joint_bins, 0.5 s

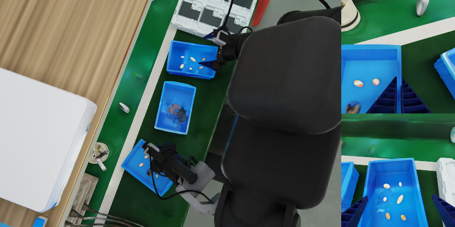R joints 55 -32 7 -141 -17 18 -86, 216 -264 124, 81 13 -57, 15 -99 -2, 103. L joints 26 21 -23 -132 0 50 81, 274 158 51, 66 -19 -73, -29 -96 0, 8. Camera 204 133 1077, 5 -13 -99, -94 -34 0

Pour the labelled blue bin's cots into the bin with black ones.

128 128 128 128 128 128 128 255 128 176 143 91 208 126 127 0
